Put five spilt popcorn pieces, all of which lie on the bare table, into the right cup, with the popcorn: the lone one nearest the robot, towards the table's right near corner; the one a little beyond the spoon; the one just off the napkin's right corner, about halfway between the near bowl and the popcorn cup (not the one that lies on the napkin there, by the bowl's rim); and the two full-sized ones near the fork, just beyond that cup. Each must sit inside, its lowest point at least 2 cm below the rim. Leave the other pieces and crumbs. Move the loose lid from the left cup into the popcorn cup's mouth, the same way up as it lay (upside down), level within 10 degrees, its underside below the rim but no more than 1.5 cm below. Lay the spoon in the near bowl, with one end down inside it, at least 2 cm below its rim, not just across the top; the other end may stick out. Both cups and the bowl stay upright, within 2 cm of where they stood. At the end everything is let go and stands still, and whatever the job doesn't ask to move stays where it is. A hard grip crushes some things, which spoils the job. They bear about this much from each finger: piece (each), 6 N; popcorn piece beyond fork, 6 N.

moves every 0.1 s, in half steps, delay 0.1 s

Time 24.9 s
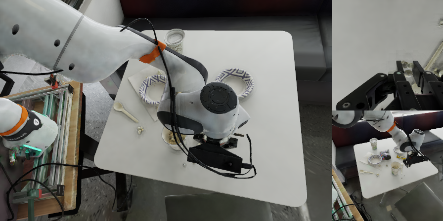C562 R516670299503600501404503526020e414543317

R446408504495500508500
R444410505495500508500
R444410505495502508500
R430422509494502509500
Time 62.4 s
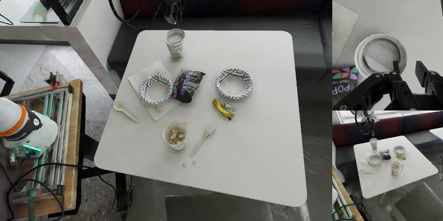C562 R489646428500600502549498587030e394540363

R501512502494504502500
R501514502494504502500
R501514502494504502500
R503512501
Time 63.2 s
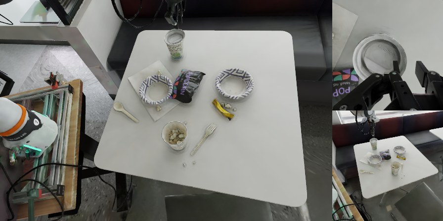C562 R489648428499600500551500586030e395542365

R499496498
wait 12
R497510499
R496520500
R496522500
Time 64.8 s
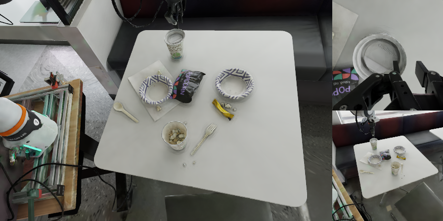C562 R489647428500600499551501586030e395542365

R498526501
R502526503
R504528507
R507530507
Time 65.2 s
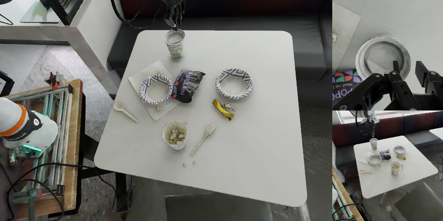C562 R488649427498600498551502586030e395542365

R508530509
R509530511
R509526511504500495500
R510520512504500495500
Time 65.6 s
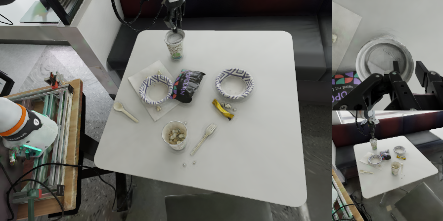C562 R487652427498600498551503586030e395543365

R509516511505500497500
R509512511505500497500
R509512511505500497470
R509512511505500497470
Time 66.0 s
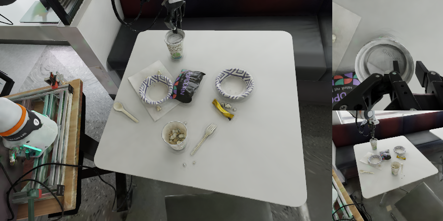C562 R487653427498600498551503586029e395544366

R506510510503500498473
R504508507503500498483
R502506503503500501493
R501506502
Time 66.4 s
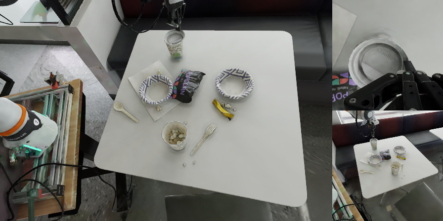C562 R488653428500600499550501586000e395544366

R500504500
R500504500
R500504500
R500504500
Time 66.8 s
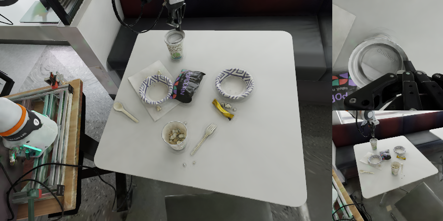C562 R489653428500600500551500586000e395544366

R500504500
R498504501
R498504501
R498504501
R500504500500498500526
R500504500500498500526
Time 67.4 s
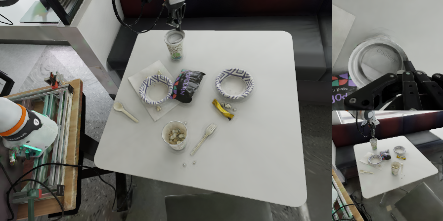C562 R489653428500600500551500586001e396544366

R499504498500498500523
R500504500500498500514
hold
hold
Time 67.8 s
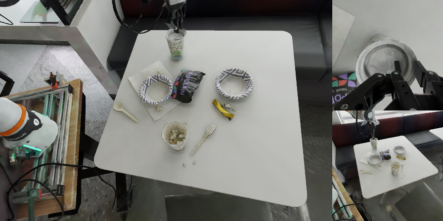C562 R488654428500600500551500586026e396544366

hold
hold
hold
hold
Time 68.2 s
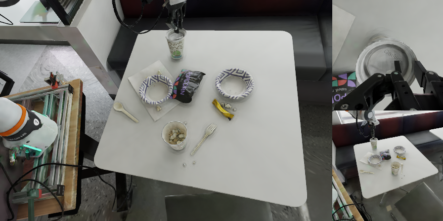C562 R488654428500600500550500586026e396544366

hold
hold
R499500498
R499502498
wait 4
R499502498500500500474
R499502498500500500474
R496502498498500501476
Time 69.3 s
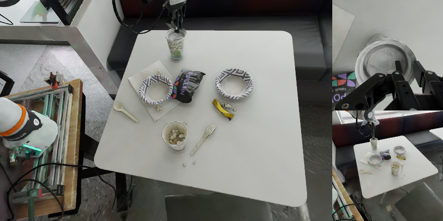C562 R489654429500600501550499586019e396544366

R494504494497500502487
R493504493
R493506493
R493506493
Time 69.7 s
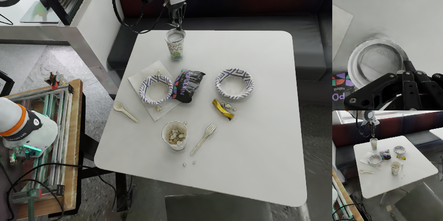C562 R489654429501600501550499586000e396544366

R493504493
R493506493
R493504493
R493504493
R493506493
R493504493
R493504493
R493504493
R493506493
R493504493
R493504493
R493504493
R493504493
R493504493497500502526
R493504493497500502526
R493504493497500502523
R494504494497500502514
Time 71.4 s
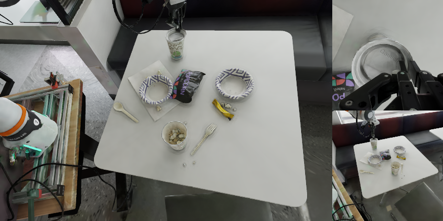C562 R489654429501600501550499586017e396544366

R494502494
R495500496
R495500496
R495500496
R495500496
R495500496
R495500496
R495500496
R495500496
R495502496
R495502496
R495502496
R495502496
R495502496
R495502496498500501474
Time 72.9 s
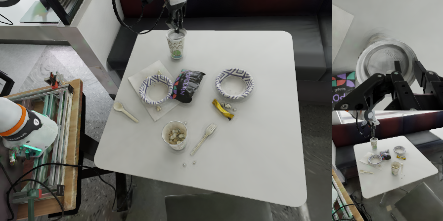C562 R489654429500600501550499586026e396544366

R495502496498500501474
R495502496498500501477
R494504494497500502487
R493506493
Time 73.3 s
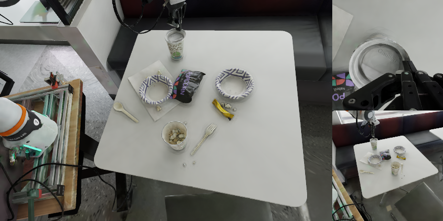C562 R489654429501600501550499586002e396544366

R493506493
R494506494
R494506494
R494506494
R494506494
R494506494
R494506494
R494506494
R494506494
R494506494
R494506494
R494506494
R494506494
R494506494
R494506494
R494502494
R494498494
R494492494
R494486494
R494480494
